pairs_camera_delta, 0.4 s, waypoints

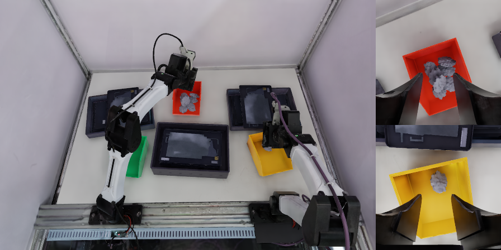R 337 63 953, 2 -10 99, 100 -3 -2, 52. L -8 -192 1069, 31 -28 91, 92 31 -22, 53. Camera 953, -3 -52 -85

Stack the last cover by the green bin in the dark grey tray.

R: position x=+0 y=+0 z=+0 rotation rx=+0.0 ry=+0.0 rz=+0.1 grip=+1 | L: position x=-87 y=+6 z=-45 rotation rx=-8.1 ry=-4.1 rz=-4.7 grip=+1
